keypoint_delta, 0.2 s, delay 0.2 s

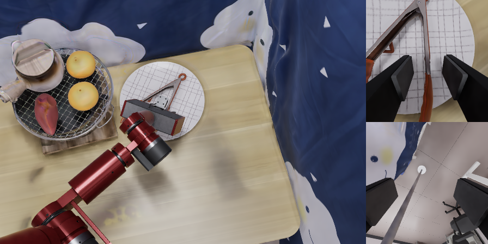R 457 1053 269, 0 100 -1, 75 0 66, 78. L -54 1213 473, 23 87 43, 92 -6 -39, 40. Camera 1259, 0 94 35, 100 0 0

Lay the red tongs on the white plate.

L494478491496500501505499498
